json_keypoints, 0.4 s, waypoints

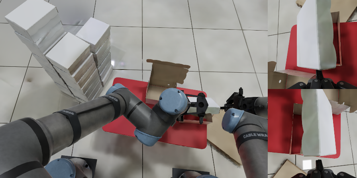R 338 -357 135, 27 36 -89, 95 5 31, 1. L 326 -180 130, 31 -32 -90, -95 -5 -31, 0. Camera 25 16 886, 43 3 -90, 11 -99 2
{"right": {"points": [304.8, -400.9, 241.9, 327.9, -357.7, 131.9, 347.6, -356.6, 138.4]}, "left": {"points": [289.5, -142.2, 237.5, 316.8, -180.6, 126.7, 336.0, -179.6, 132.9]}}

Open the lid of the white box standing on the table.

{"right": {"points": [266.8, -395.8, 226.1, 325.2, -351.0, 130.8, 341.2, -350.0, 143.2]}, "left": {"points": [253.5, -147.9, 223.2, 316.7, -185.5, 127.8, 332.5, -184.5, 140.0]}}
